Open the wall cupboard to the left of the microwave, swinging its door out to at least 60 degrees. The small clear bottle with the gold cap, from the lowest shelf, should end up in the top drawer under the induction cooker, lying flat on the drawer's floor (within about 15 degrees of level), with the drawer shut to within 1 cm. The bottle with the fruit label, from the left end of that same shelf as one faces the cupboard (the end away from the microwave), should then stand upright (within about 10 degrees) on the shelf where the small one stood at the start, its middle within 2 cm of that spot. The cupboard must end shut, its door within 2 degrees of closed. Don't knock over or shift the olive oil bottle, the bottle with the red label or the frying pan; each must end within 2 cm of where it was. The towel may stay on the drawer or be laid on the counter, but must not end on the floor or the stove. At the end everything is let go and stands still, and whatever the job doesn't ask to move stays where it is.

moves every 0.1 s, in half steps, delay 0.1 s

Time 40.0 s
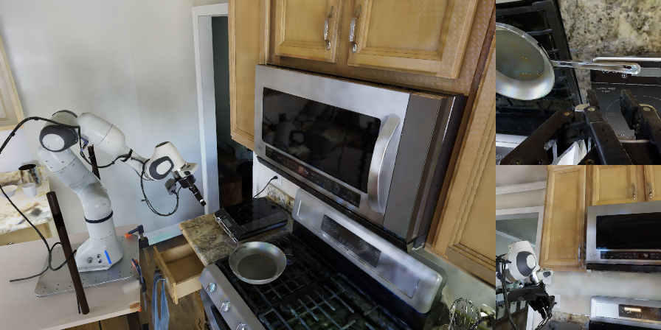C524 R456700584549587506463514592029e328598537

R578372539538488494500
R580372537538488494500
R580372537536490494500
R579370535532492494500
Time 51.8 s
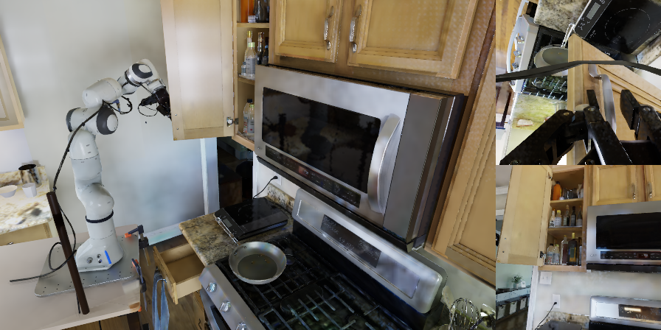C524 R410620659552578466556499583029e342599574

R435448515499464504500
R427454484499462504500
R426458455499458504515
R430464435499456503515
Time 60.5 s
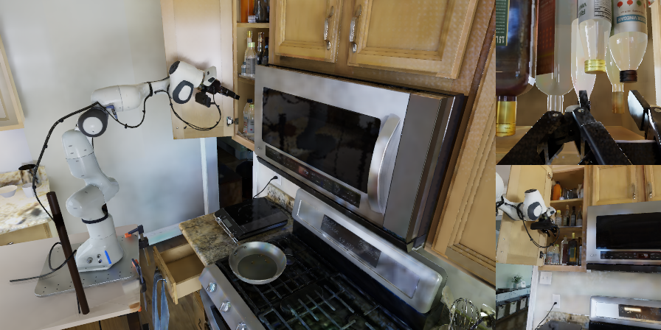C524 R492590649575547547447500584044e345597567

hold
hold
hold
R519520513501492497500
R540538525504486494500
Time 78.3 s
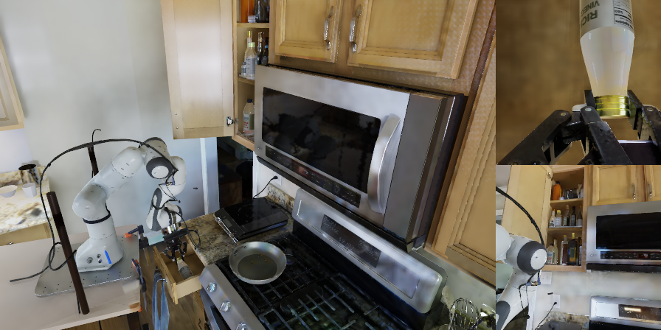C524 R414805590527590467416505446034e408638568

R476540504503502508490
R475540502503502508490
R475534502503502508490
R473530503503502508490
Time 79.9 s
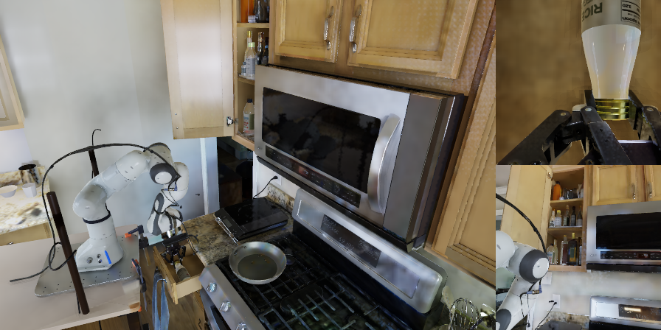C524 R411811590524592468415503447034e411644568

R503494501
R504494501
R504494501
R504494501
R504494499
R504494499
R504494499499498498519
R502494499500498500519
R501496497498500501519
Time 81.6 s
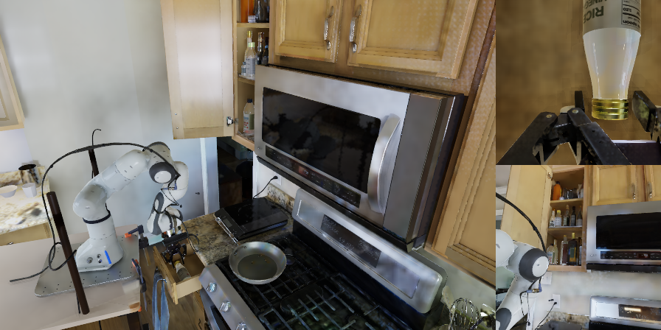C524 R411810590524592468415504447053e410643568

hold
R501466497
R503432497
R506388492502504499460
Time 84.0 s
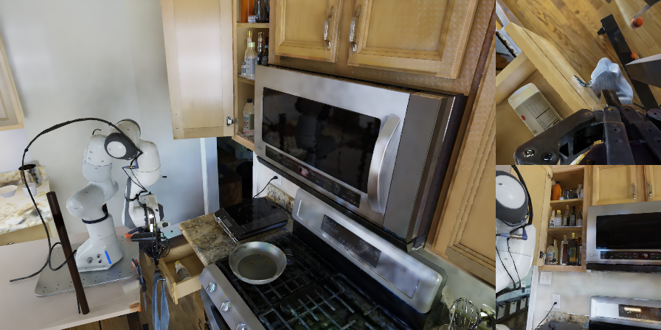C524 R394780559510595470402515516000e383610549

R511552501506508498500
R510542499504506499500
R514538497504506499500
R515534499
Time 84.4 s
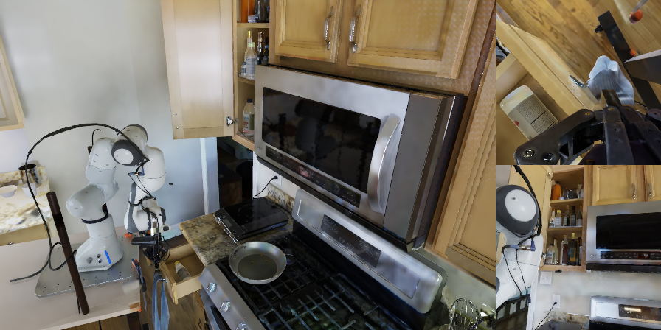C524 R393786560509595471403515519000e390615547

R517534501e536534488
R517534501e535534491
R515530499
R513524502
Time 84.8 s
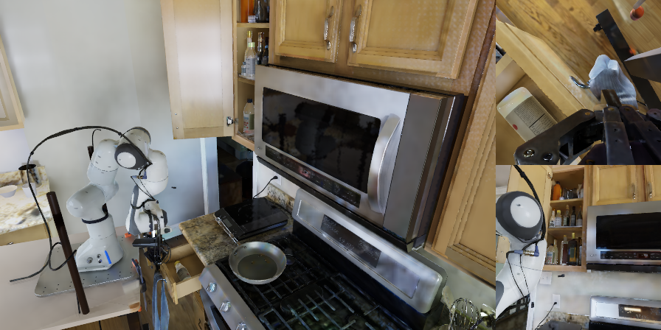C524 R394788560508595471403514521000e393618546

R511520503
R513516502
R513514500
R513512500
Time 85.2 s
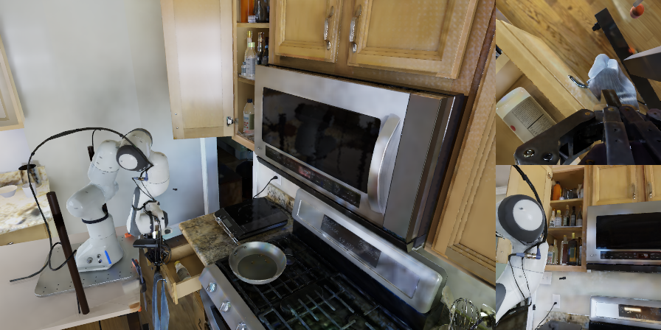C524 R395789560508596472403514521000e394619546

R508512499
R504510501
R503506501
hold
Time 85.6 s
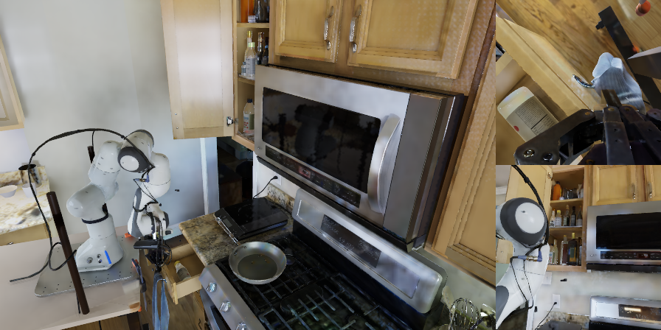C524 R396791560509596472403515521000e396620546

hold
hold
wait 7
R505496503499504496500
R512496504500510494500
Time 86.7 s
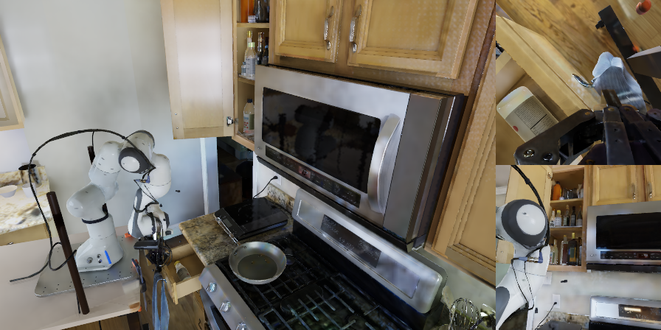C524 R396791560509596472404515521000e396621545

R520498510502518487500
R531498517503524482500
R546502529507526477500
R559506539510528472500
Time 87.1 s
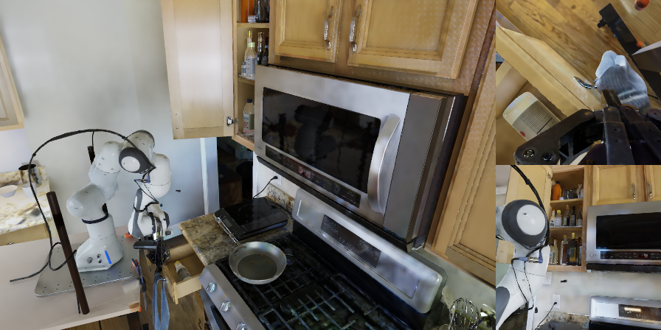C524 R397791560511595471407520530000e396621546

R578510552513528464500
R592514560518528458500
R602518567522524457500
R610522571523522456500
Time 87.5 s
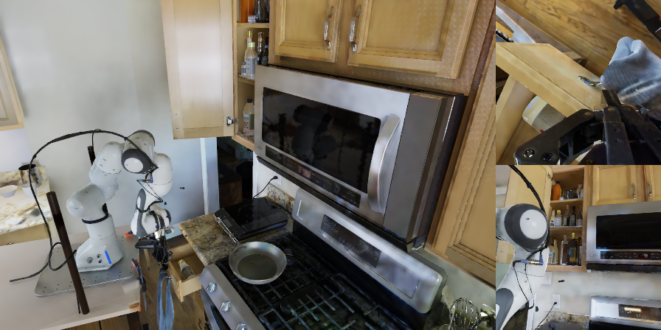C524 R406792566526593474418535545000e398623547

R591520558521516468500
R589522559521514468500
R590522561522514465500
R574520551520512472500
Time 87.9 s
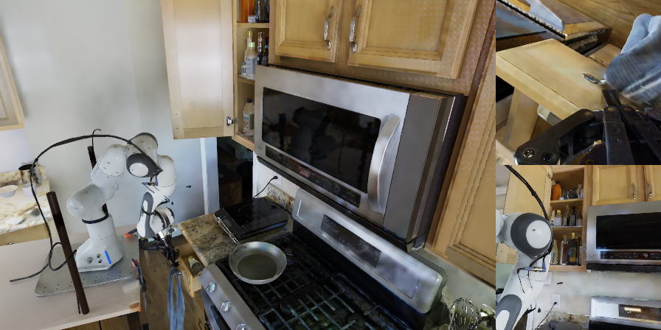C524 R418793573541589480429545554000e401627547

R578522556523510469500
R583522559527510466500
R586522562530510463500
R586522562532510462500
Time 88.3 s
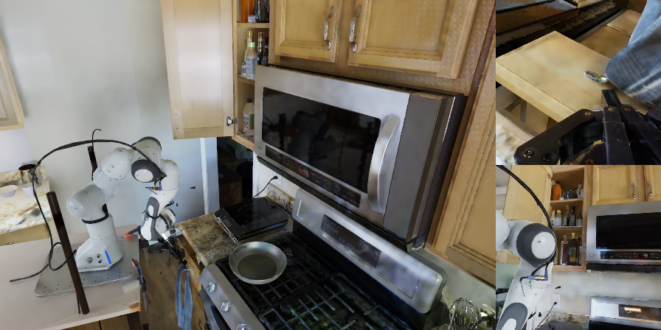C524 R426795578554583486438550560000e405631546

R578522556531508467500
R568520551530508471500
R556518542527508479500
R546516535522508484500e520538502
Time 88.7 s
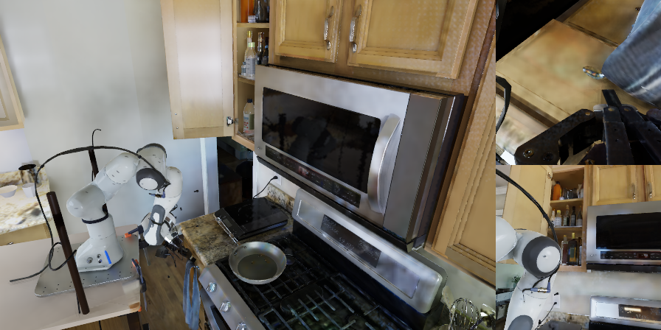C524 R437796586569572497449551569000e409639545

R536512526516508492500e514524510
R532510521511506496500
R525508517508504497500
R521508514
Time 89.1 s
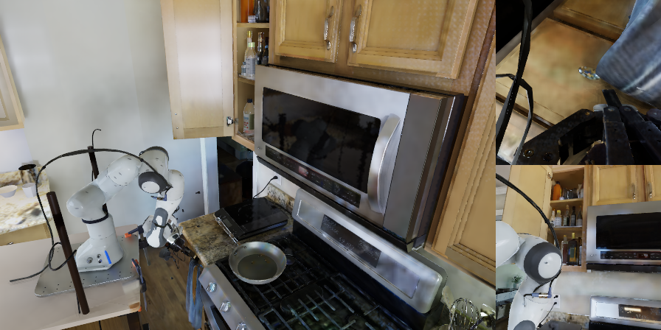C524 R440797588571570499453548574000e411641545

R494486500505508503500
R467466484504512505500
R446432476502520512537e448414509
R428402467499528517537e420376512
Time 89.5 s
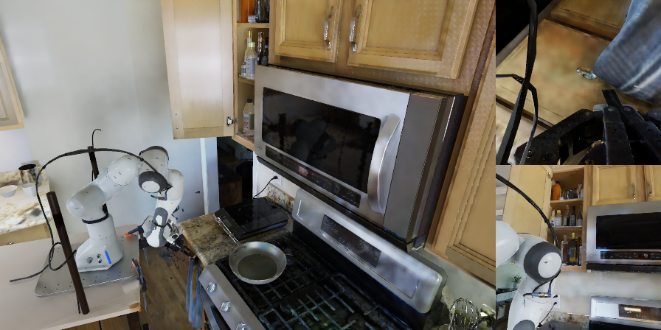C524 R438796587570571498456546577003e408637546

R422374467496532520534
R423356466496534520525
R443386468496524514517
R464422468496514508508
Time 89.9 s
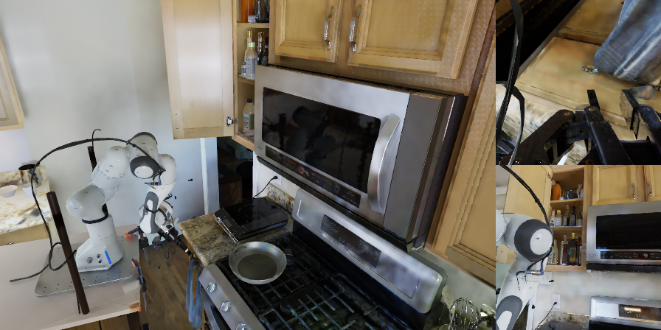C524 R429783587563577489463542583033e400625548

R479458469496508506500
R484482476497506505500
R489492485500506506500
R493496492499504504500
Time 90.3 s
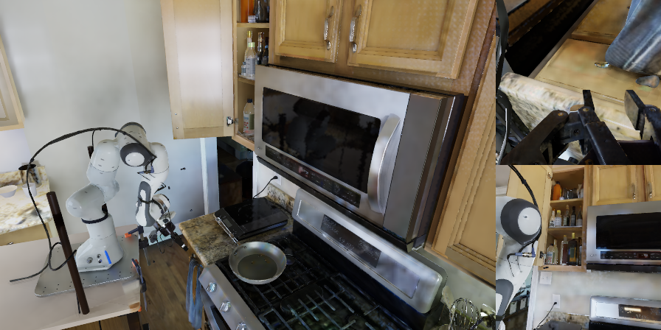C524 R426776583561577485465543583037e391616551

R497496497
hold
hold
hold
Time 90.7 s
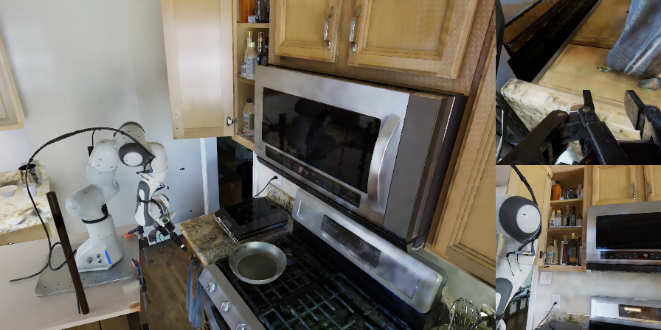C524 R425775583560578484467542584037e390615550

hold
hold
hold
hold
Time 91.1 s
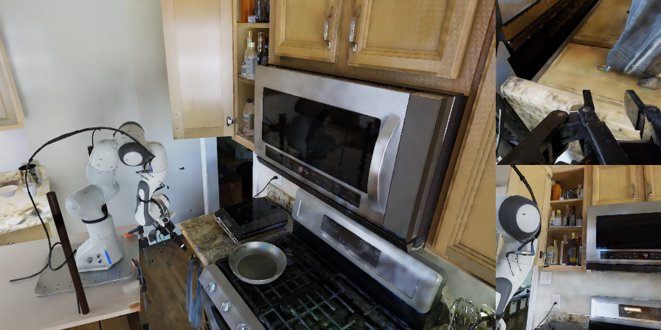C524 R425775583560578484466543583037e389614550

R513460521505514496500
R527420544510530492500
R541384566515540487500
R552360575517544482500
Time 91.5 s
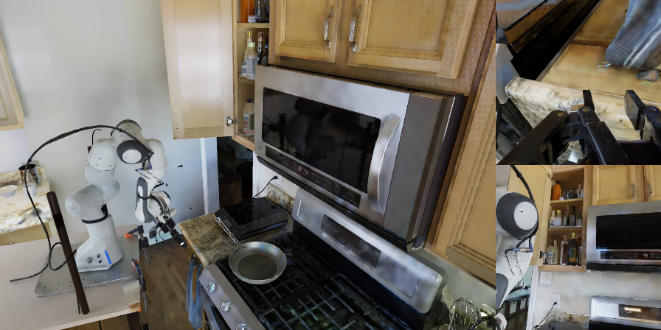C524 R427769587558579479477540588037e383610553

R556352572518544479500
R558352565519546481500
R561358556522544484500
R563364551525542487500
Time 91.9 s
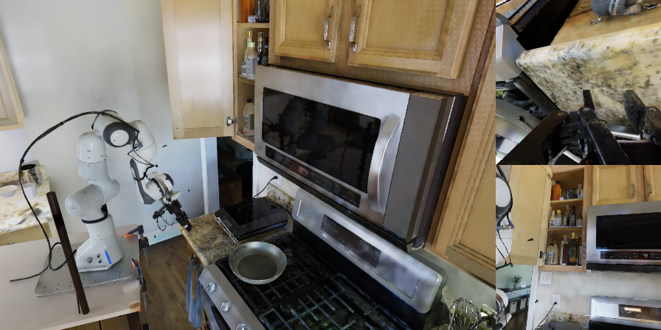C524 R433749600556578473502531595037e363601563

R565372544530540490500
R563378538532540494500
R562388534534538495500
R561394530535536497500
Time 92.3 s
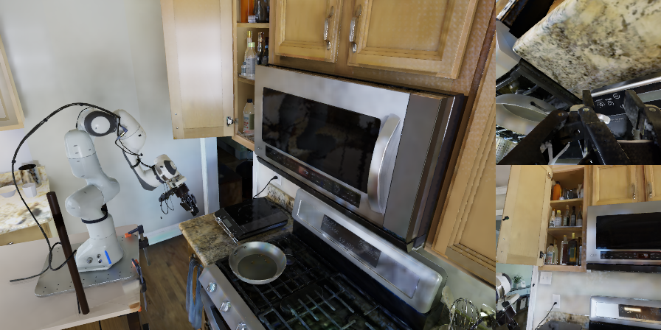C524 R440733607553581475521516596037e346598570

R556404530538534500500
R551414527539532504500
R547424527540530508500
R544434523541530510500
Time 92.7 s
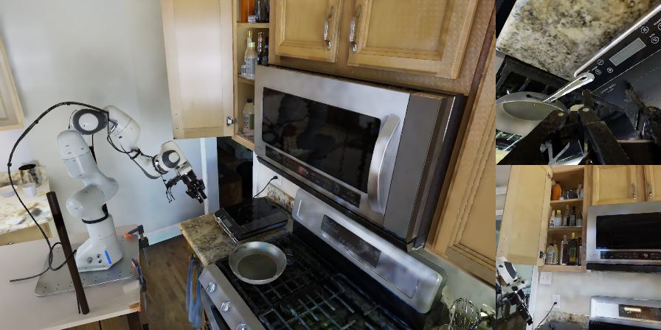C524 R449717614551585484538495593037e336598571

R541442522542530511500
R541448522540530514500
R539452523541528516500
R540456525542528518500
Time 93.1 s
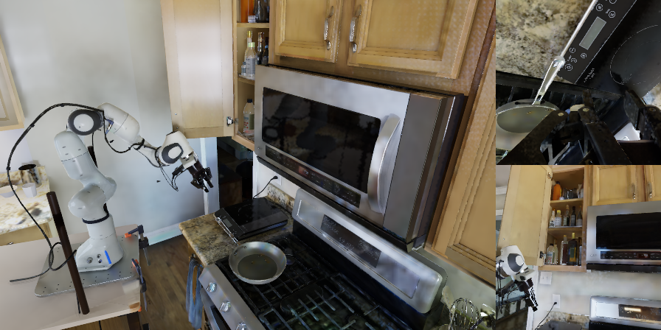C524 R458702619548587500552471580037e334597568

R538458525542526520500
R536462526543526522500
R534462527544524525500
R534464527545522527500
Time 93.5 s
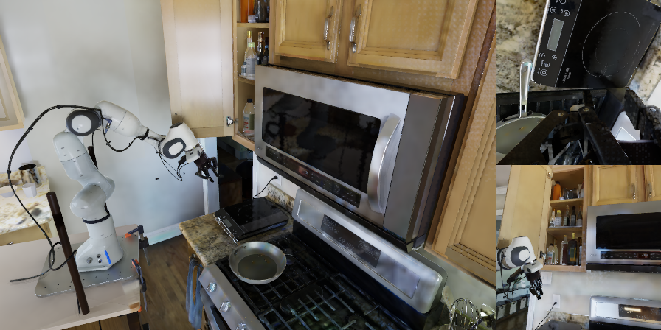C524 R465690623548587514561456566037e335597566

R532464527546520529500
R533464529544520532500
R532462532545516534500
R530460534547514535500
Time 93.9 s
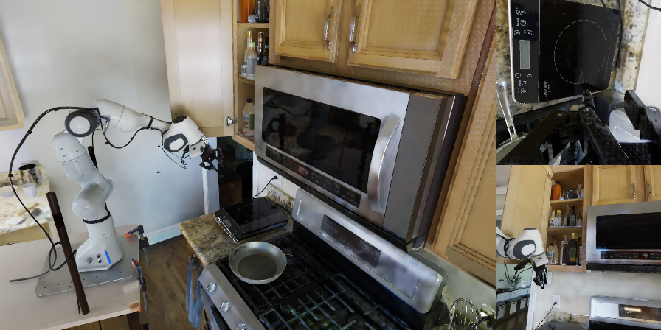C524 R471676626547583530570444545037e335597563

R531456536547512535500
R533454535547510535500
R533452535547508535500
R533448535550508536500
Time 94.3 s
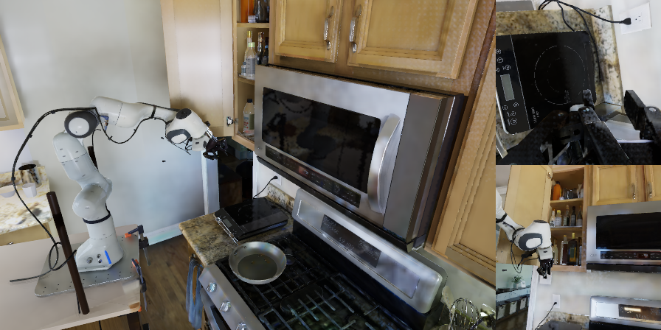C524 R476659629544576548578441521037e337596561

R532446534550506536500
R532444534550504536500
R532440534552500535500
R532438534552500535500
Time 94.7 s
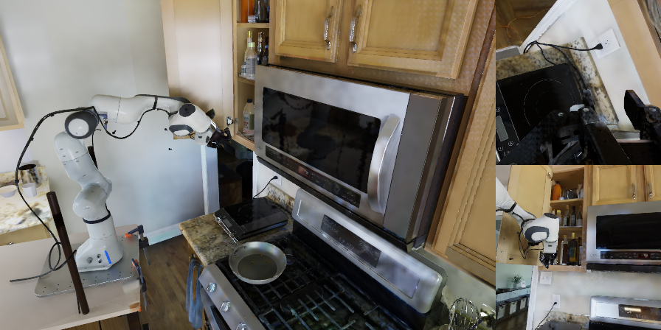C524 R480645632542566563583444503037e339596560

R532436532552498535500
R533434531552498535500
R535432530551498538500
R537432530551498540500
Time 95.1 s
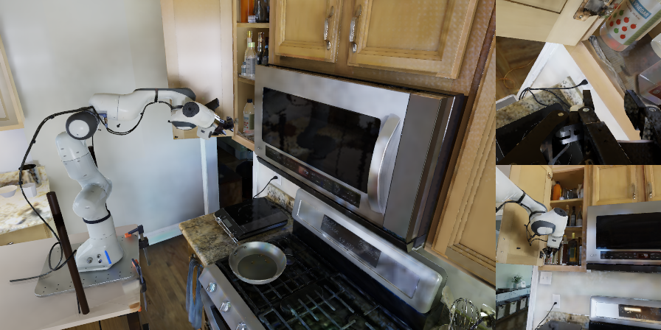C524 R483625635538547579587454486037e342596559

R539430529551498540500
R541430528553498539500
R547434539552498537500
R551438551552498537500
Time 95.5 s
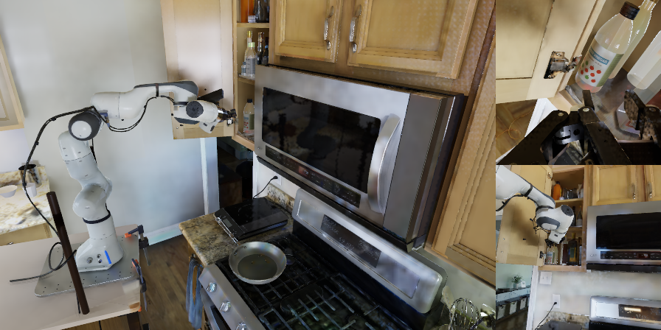C524 R486607638537528589591468473037e346597559

R554460568546496535500
R557480584539494534500
R558496592532494532500
R555514577523496526500
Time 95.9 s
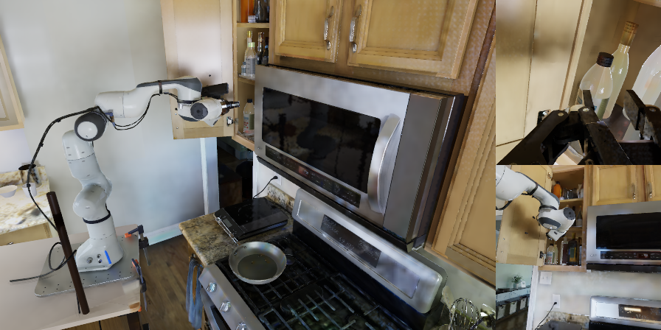C524 R490596644536512593592480467037e350597559

R555520570519496525500
R552526561516496522500
R551526557514496523500
R549530553513498521500
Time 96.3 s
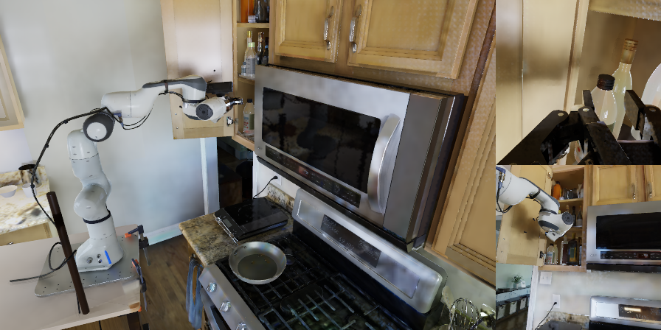C524 R493591653535504594593488466037e356598561

R546534550511498520500
R544536544508496518500
R540538539508496518500
R540540537508496518500
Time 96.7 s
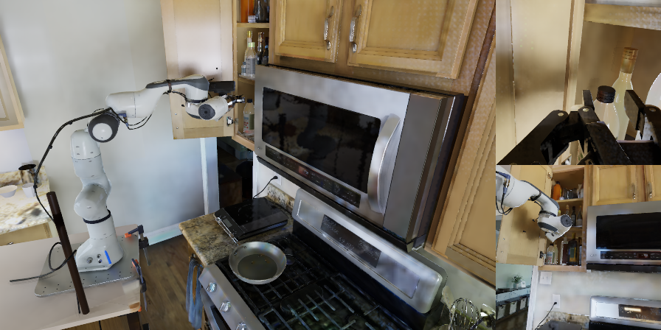C524 R495589657536501593593491465037e359599562

R540540537506496519500
R538542538506496519500
R536542532506496517500
R534546527503496516500
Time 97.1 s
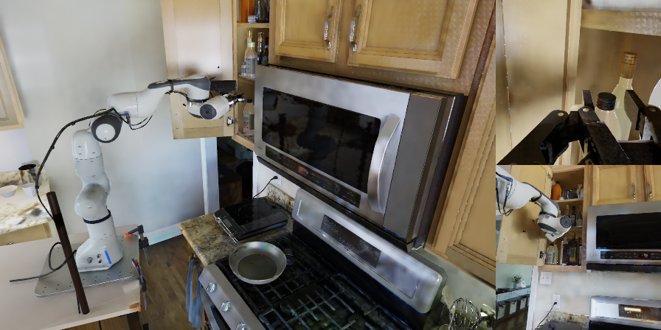C524 R496588659536499593593493464037e361600563

R533548523503496516500
R532548521501496516500
R530548522501496516500
R530548522501494516500
